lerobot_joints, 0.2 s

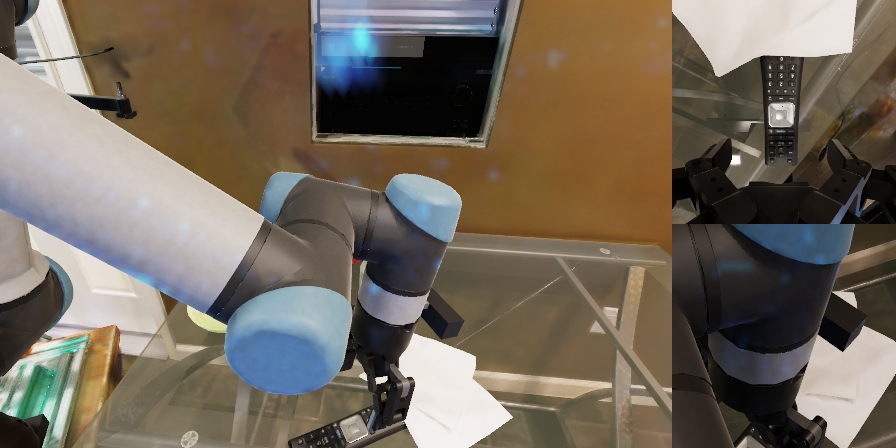R joints -206 -73 108 -114 -96 -27, 496 -124 108, -21 0 -98, 2 -100 0, 85. Camera 355 -377 544, 33 79 -51, 92 -38 1
{"j1.pos": -206.5, "j2.pos": -72.6, "j3.pos": 107.9, "j4.pos": -114.4, "j5.pos": -95.6, "j6.pos": -26.9, "grip.pos": 100}

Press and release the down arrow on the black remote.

{"j1.pos": -206.5, "j2.pos": -72.8, "j3.pos": 107.8, "j4.pos": -114.4, "j5.pos": -95.6, "j6.pos": -26.9, "grip.pos": 100}
